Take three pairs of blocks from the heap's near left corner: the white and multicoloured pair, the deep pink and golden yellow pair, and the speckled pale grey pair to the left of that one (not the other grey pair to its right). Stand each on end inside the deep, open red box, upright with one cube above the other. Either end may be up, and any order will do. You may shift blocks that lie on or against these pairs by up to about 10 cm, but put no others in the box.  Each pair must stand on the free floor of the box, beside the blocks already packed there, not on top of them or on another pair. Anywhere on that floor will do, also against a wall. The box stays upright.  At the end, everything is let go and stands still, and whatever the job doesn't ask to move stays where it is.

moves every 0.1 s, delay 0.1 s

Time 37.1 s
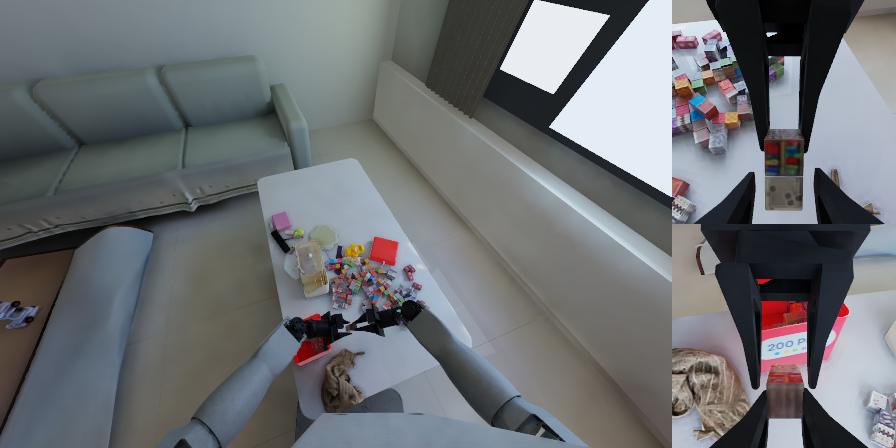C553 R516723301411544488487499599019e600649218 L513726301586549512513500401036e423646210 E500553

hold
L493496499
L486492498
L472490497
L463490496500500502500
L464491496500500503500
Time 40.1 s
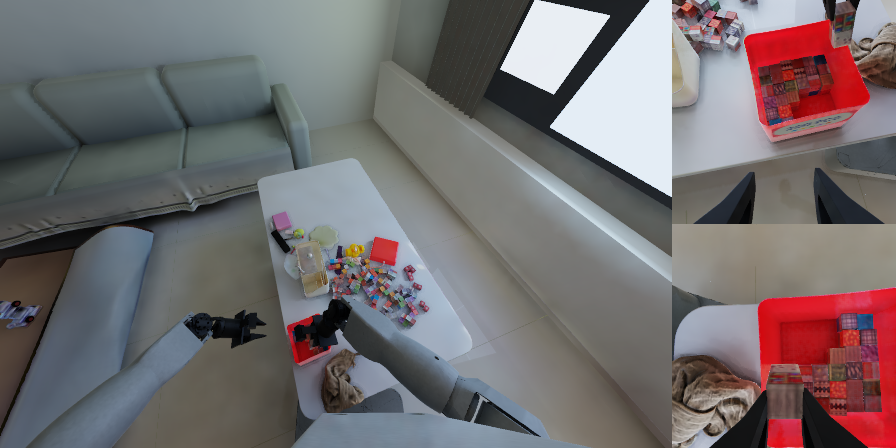C553 R478721287456586473468513594019e581651231 L436713297569572510514500401036e381616202 E500553

R472497497501496491490 L478498499500500503500
R478500498501497492490 L486500498
R488499501501499495504 L493501498
R492503501501499497500 L496501498
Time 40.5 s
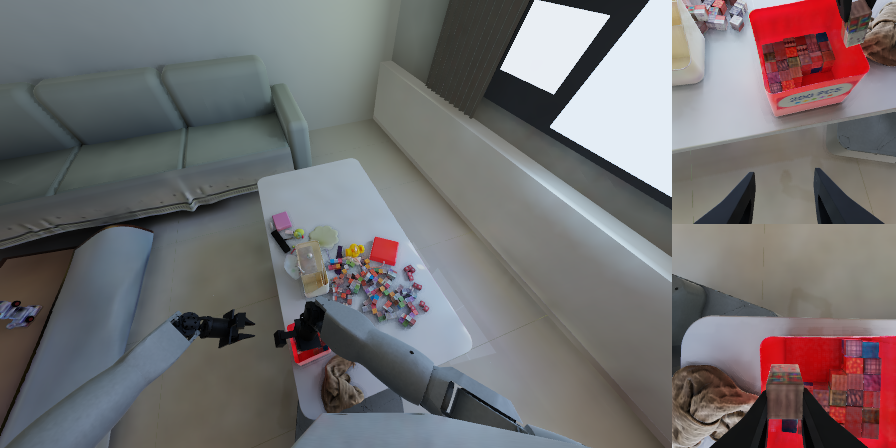C553 R468720285467590472465516592019e571650237 L428712297567574510514501401036e378612202 E500553

R496509500500499497490
R497511499500499496490
R496508500500499497504
R494503500
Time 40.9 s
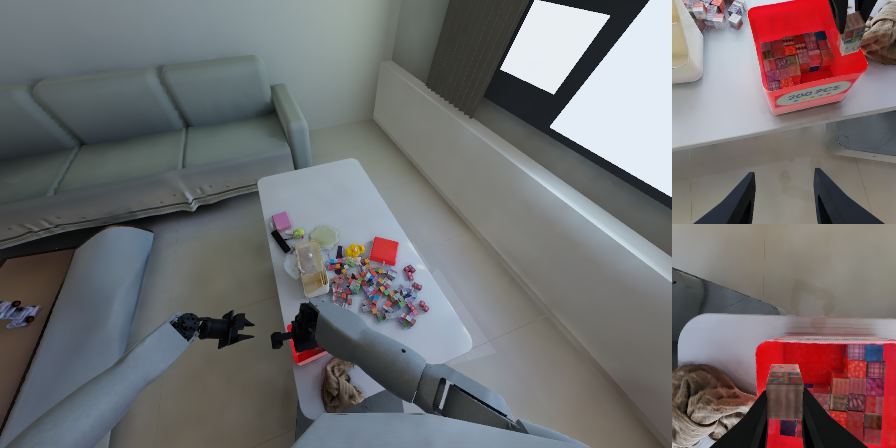C553 R466723284472592471464518592019e568650238 L428712296567574510514501401036e378612201 E500553

R496504501500500499490
R500507501
R501509501500500499504
R500506501
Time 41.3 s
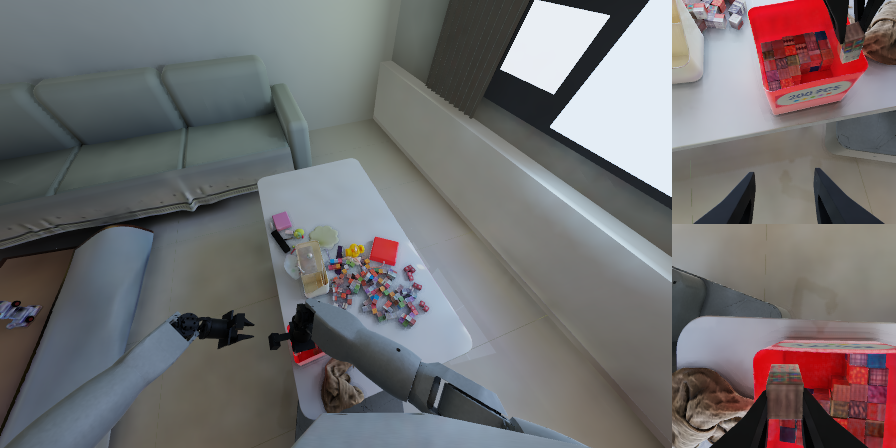C553 R465725284473592471465519592019e566650239 L428712296567574510514501401036e378612201 E500553

R500502501501500500490
hold
R500500500500499500504
hold
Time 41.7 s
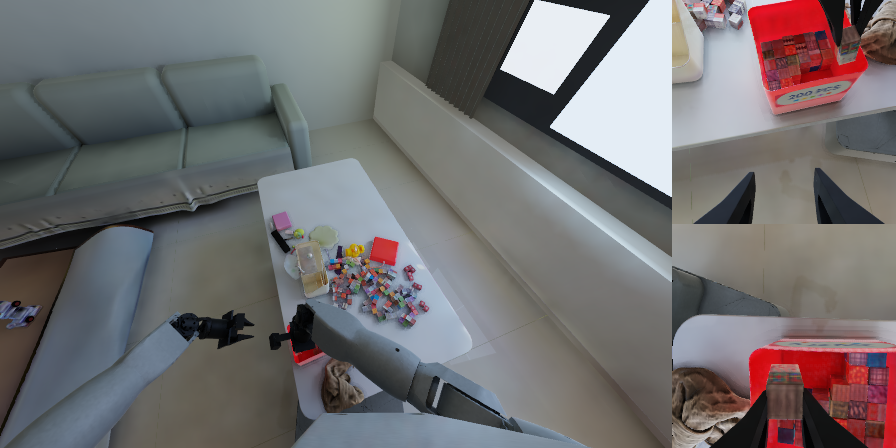C553 R465726284473592471465518592019e565650239 L427712296567574510514501401036e378612201 E500553

R500500501500500500490
hold
R500500501500500500504
hold
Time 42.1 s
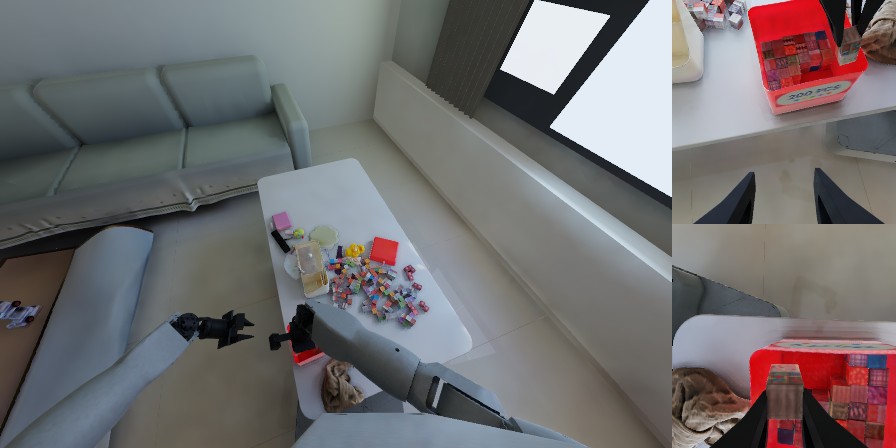C553 R465726284473592471464518592019e565650239 L427712296567574510514501401036e378612201 E500553

R501507500500500500490
R501515500
R501528499501499498504
R501535498
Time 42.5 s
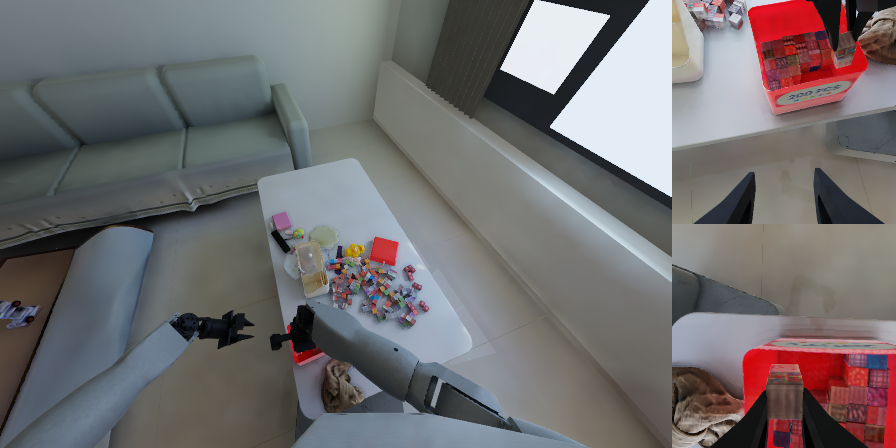C553 R466732285474592472464518592019e563649239 L427712296567574510514501401036e378612201 E500553

R500526497500499498490
R498525497
R497526499500500499504
R498521499
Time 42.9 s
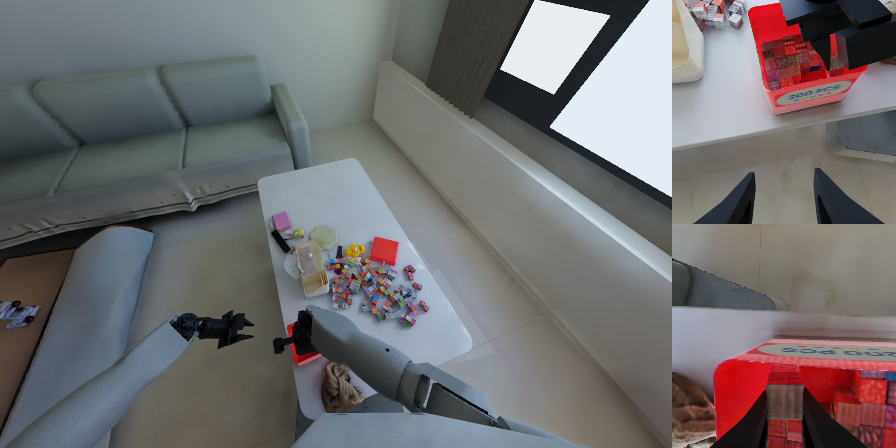C553 R466742284476593472464518591019e559649239 L427712296567574510514501401036e378612201 E500553

R498517499500500500490
R498516500
R498516499500500500504
R498509498e495497507
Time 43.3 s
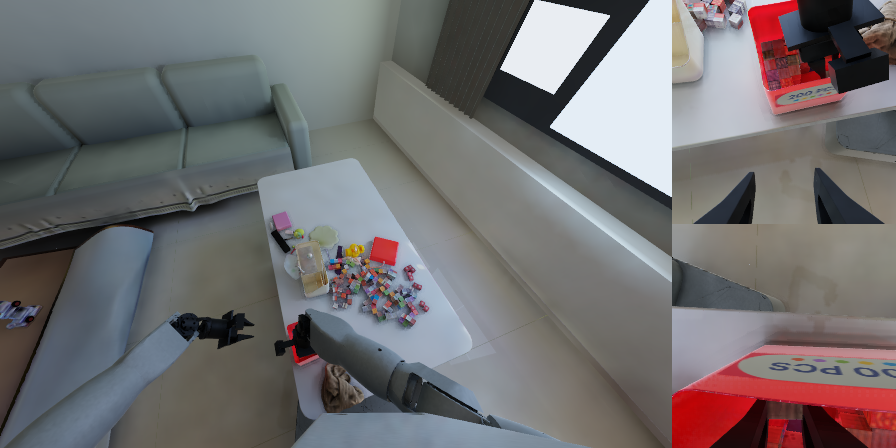C553 R466749284477593473463518591019e554648240 L427712296567574510514501401036e378612201 E500553

R498507500500500500490e497497508
R501507504
R503509504500501499504
R501509500
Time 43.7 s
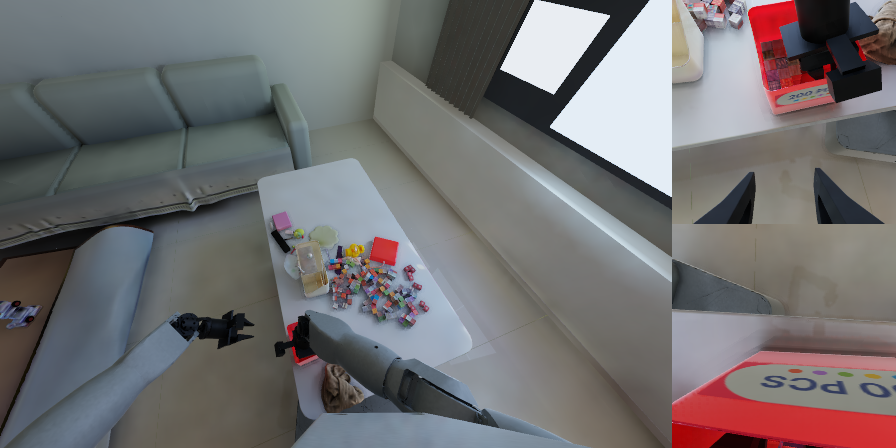C553 R466753284477593473464518591019e552647241 L427712296567574510514501401036e378612201 E500553

R498506499500500500490
R497505499
R499506500500500501504
R500504500
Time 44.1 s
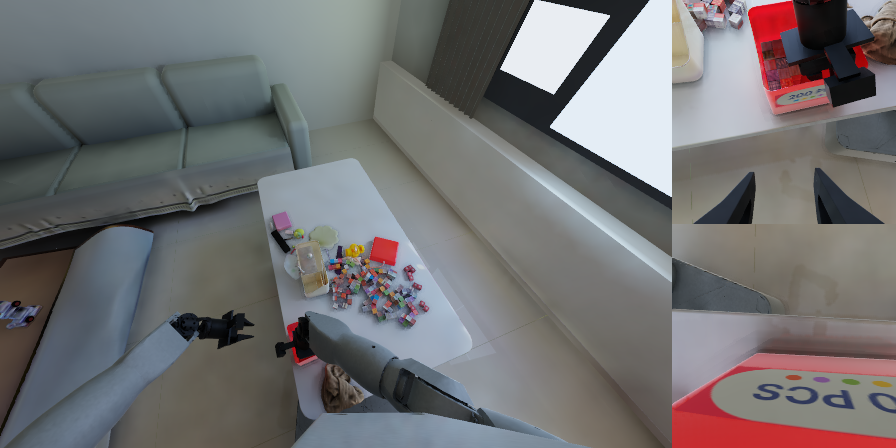C553 R465755283477593473463518591019e550647242 L427712296567574510514501401036e378612201 E500553

R500502500499500500490
hold
hold
hold
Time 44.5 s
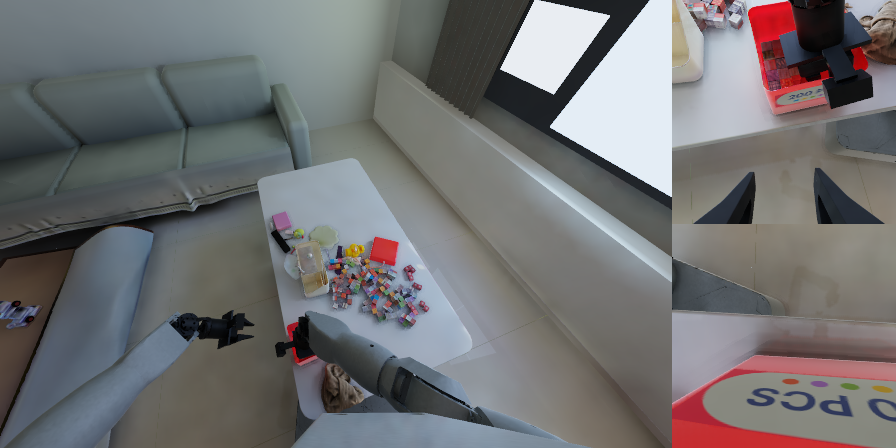C553 R465756284477593472463518591019e549647242 L427712296567574510514501401036e378612201 E500553

R501501499500500500504
hold
R501501500500500500516
R501500500500500500516
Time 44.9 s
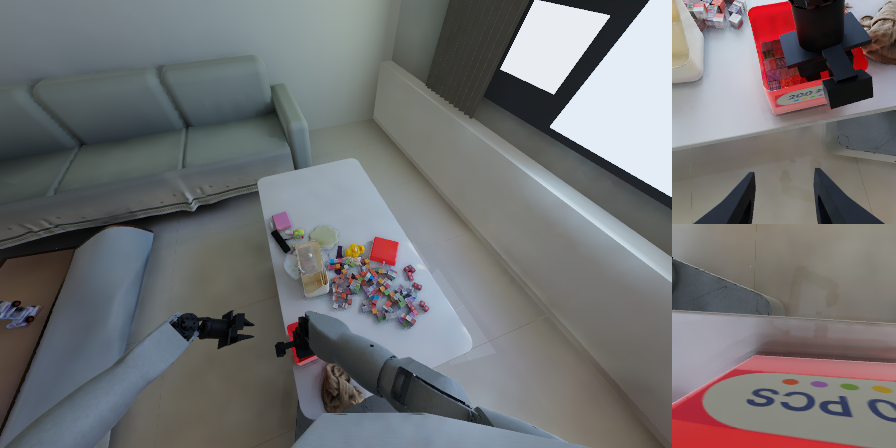C553 R465756284477593472463518591021e549647242 L427712296567574510514501401036e378612201 E500553

R501500500500500500512
hold
hold
hold
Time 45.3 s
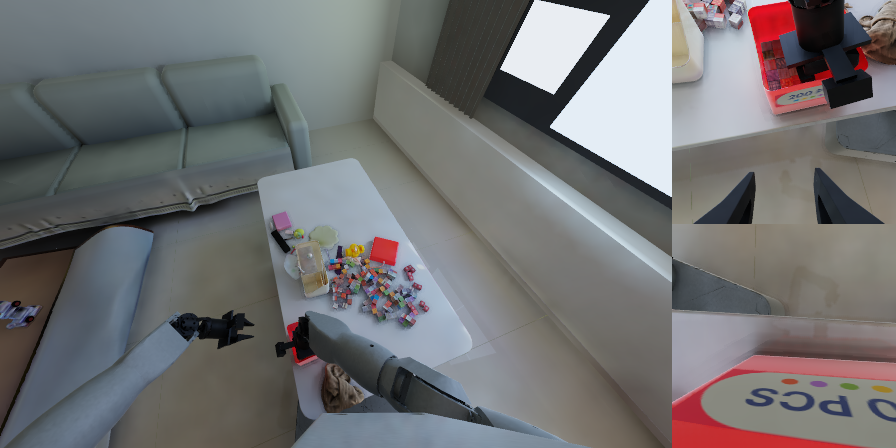C553 R465756284477593472463518591034e549647242 L427712296567574510514501401036e378612201 E500553

hold
R499497500
R499495500
R500485501
R502477500
R503469500
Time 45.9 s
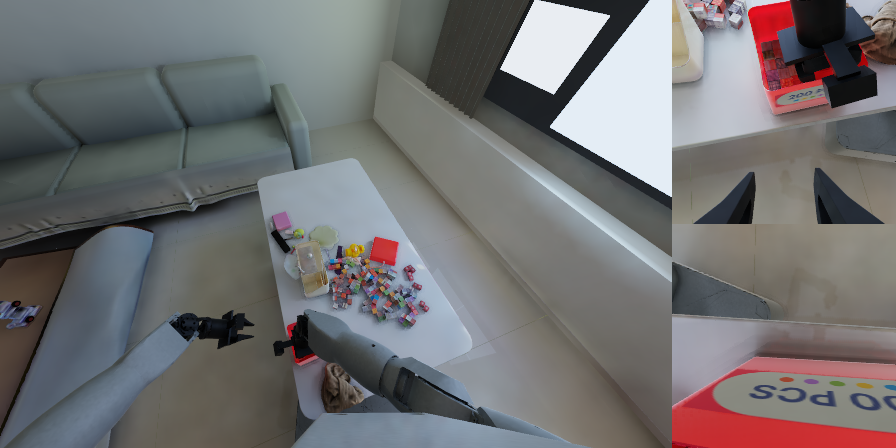C553 R463750285476593472463518591034e553647242 L427712296567574510514501401036e378612201 E500553

R504466499
R503468499500500501500
R507469500500501502500 L505500501500500501500
R512468500500501503500e533502502 L510501502500500502500
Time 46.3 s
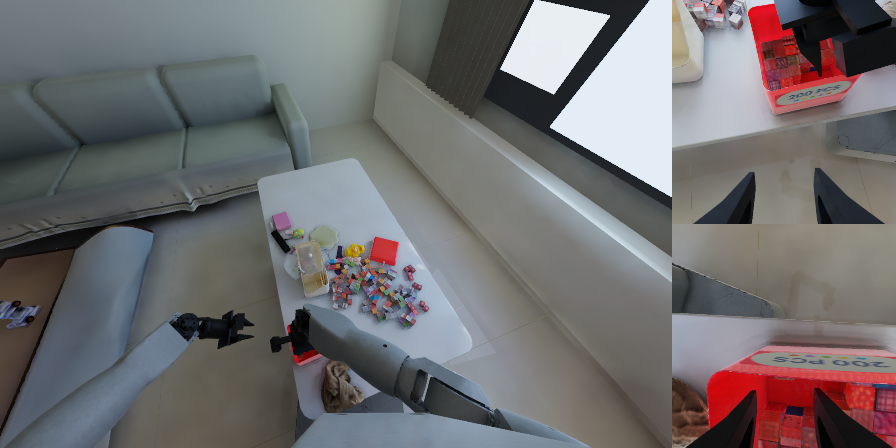C553 R464736285474593472463517591034e562648242 L427713296566574510514500401036e378612201 E500553

R514475499e529501502 L511501502
R527486503500501502500 L521502504500499502500
R534491506500503503500 L533505504499499503500
R533493505500503504500 L537503505500500502500
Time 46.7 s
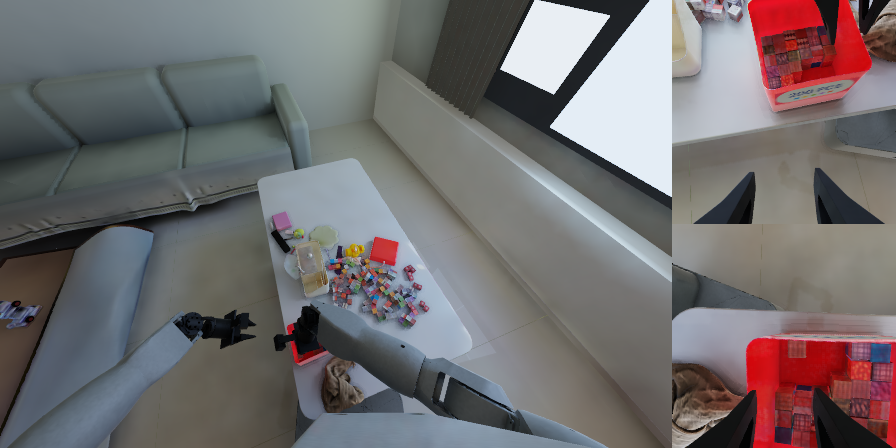C553 R469728285470592473464516592034e571649241 L430714296563577509515500401036e379613202 E500553

R538500502500502503500 L538501506500500502500
R538501499500502504500 L537502508500499503500
R539500500500502505500 L540503508500499504500
R529503500 L530500507
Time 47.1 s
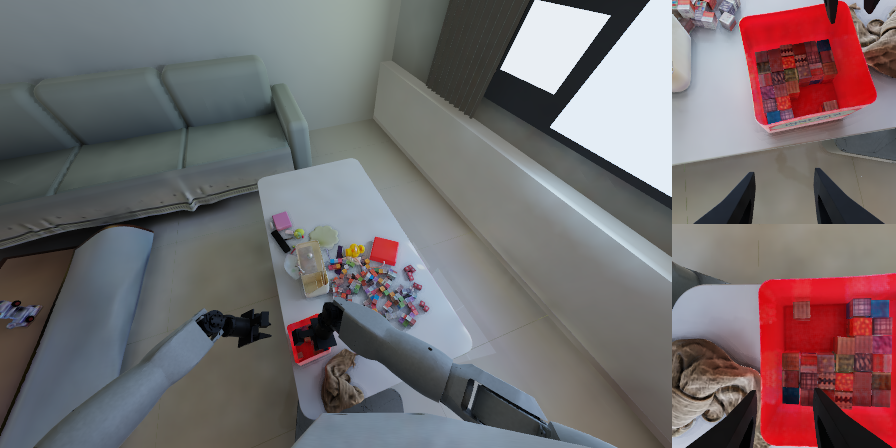C553 R482726287464589474466513593034e584649237 L443716297559580509516499401036e383618203 E500553

R529503501500502502500 L531500506501500501500
R530499502500502504500 L532503507500499503500
R536498502500502505500 L538503510501499504500
R531503501 L533499507
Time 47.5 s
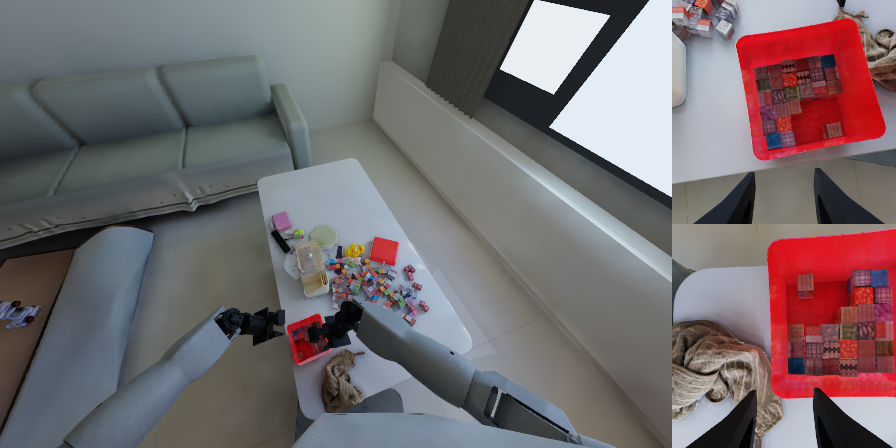C553 R493725289458587475467511594034e594648233 L454717299555583509518499402036e387623204 E500553

R531504501500502501500 L532499505500500501500
R530499502500502504500 L532502506500499504500
R534498500500502506500 L537502510501499504500
R529502501 L533498508
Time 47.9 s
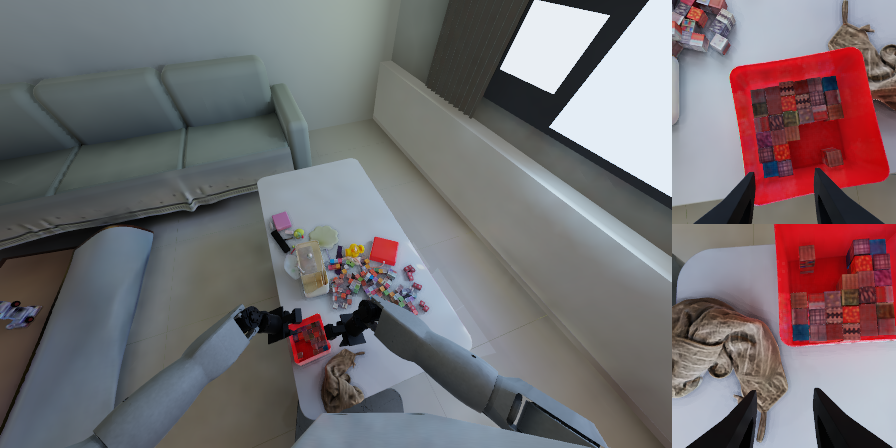C553 R504724290453585477469509595034e603646230 L465719300551586509519499402036e393628206 E500553

R532504501500502501500 L531500506500500501500
R532500502500502503500 L531503507500499504500
R535499500500502505500 L537502511500499504500
R529502500 L531499508
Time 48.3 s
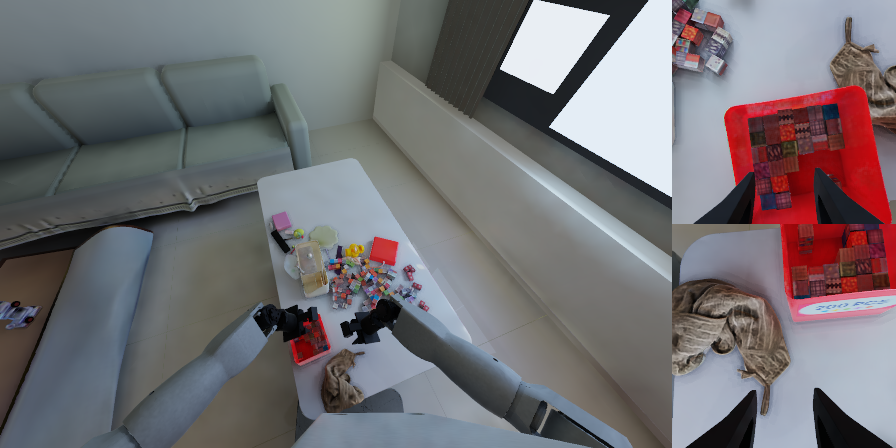C553 R515724292448582478471507596034e611644227 L476720302547588509520499402036e399633209 E500553

R530503501500502502500 L530502509500500501500
R531500502500502504500 L528508512500499504500
R537500500499502505500 L532508517501499505500
R530502500 L530502511
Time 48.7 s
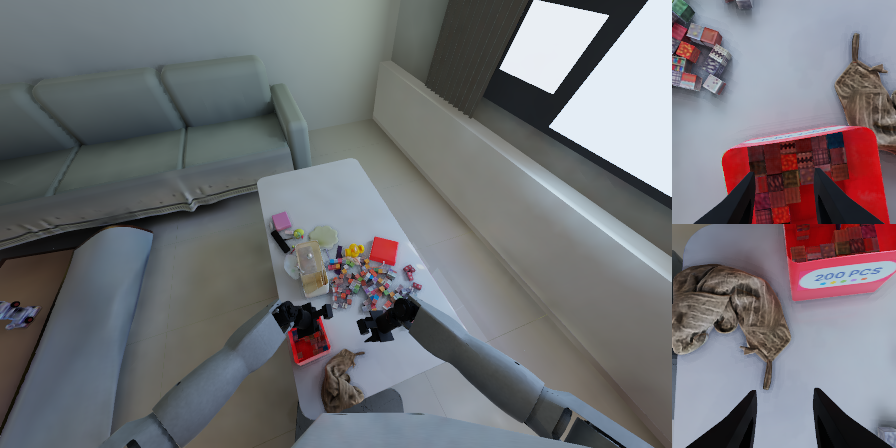C553 R526723294442579480474505596034e618641224 L486723305543590508521499402036e407638214 E500553

R530502502500502501500 L528505513500500501500
R531500503500503503500 L525512517500499503500
R536500500500503505500 L527515523500498505500
R530503499 L526505516
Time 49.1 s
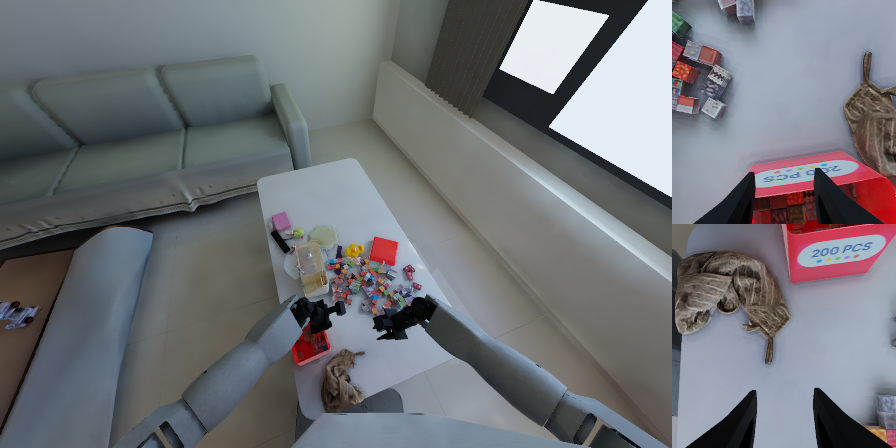C553 R537722295438576482476503597034e624638221 L495728309539592507522499402036e415642220 E500553

R531503500499502501500 L528506515500500501500
R531498502500502504500 L527511518500500503500
R536497501500502505500 L528517522500499505500
R543494501500503503500 L537512524501499503500
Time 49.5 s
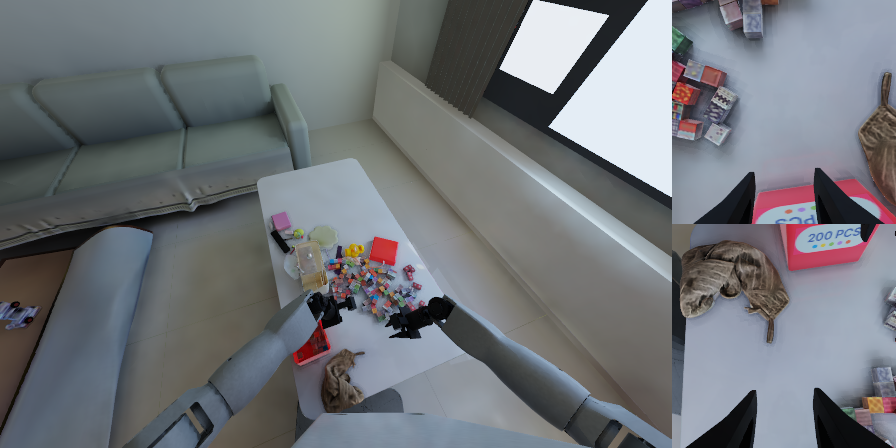C553 R548721297433573484479501598034e630634219 L503733314534594506523498403036e426646227 E500553

R542490500499503503500 L538511524501499503500
R537487497500502504500 L536513523500499504500
R534483496500502504500 L532516521500500504500
R531482496500502504500 L531515520500500503500
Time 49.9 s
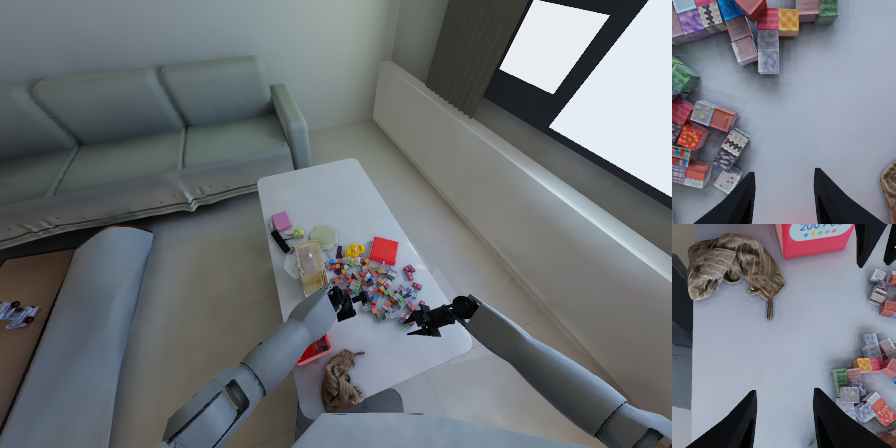C553 R564717298428569488483500599034e638628216 L515740321529595506524499403036e440648235 E500553

R529484496500502503500 L527513517
R518491497 L519508511501500501500e527501509
R511495495499500501500 L513509507e522501505
R507496497 L510512505
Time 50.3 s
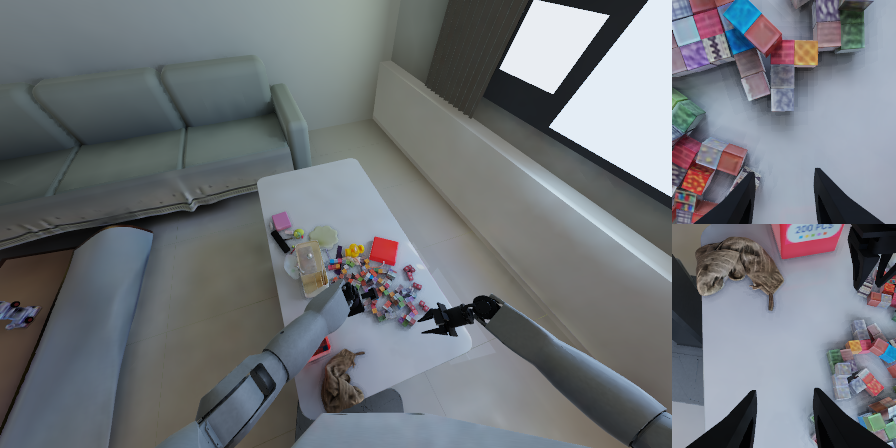C553 R574711298426566490486499599034e644623213 L523745327527596507524500403036e451648241 E500553

R506496497500500502500 L509514502
R506496498 L508510503500500501500
R507497499 L509506504
R504498499499501500500 L508502507
